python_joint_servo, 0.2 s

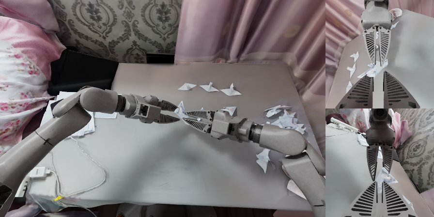R joints -50 -41 -10 -98 0 10 53, 534 -86 98, 43 79 -44, 85 -19 50, 13. L joints 12 42 52 -89 -2 -5 -53, 546 -47 93, 16 -77 -62, -84 22 -49, 27. Camera 236 -21 716, 48 5 -88, 3 -100 -4
right.servo_j([-0.872, -0.721, -0.170, -1.712, 0.000, 0.181, 0.924])
right.gripper.move(0.013)
left.servo_j([0.203, 0.738, 0.901, -1.560, -0.041, -0.092, -0.932])
left.gripper.move(0.027)

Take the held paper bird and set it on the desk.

right.gripper.move(0.012)
left.servo_j([0.199, 0.724, 0.905, -1.541, -0.040, -0.108, -0.931])
left.gripper.move(0.020)
